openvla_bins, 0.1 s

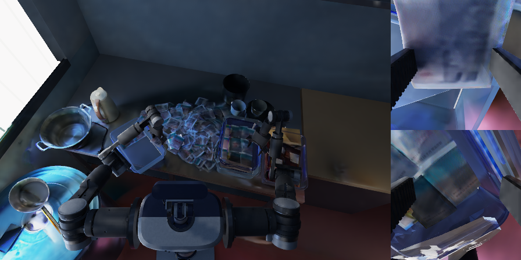R 357 125 1342, -4 57 82, 69 61 -38, 74. L -236 65 1406, -3 50 87, 82 51 -26, 64. Camera 1410, 2 -51 -86

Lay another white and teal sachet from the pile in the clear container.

128 128 128 128 128 128 251 106 127 128 125 131 136 202
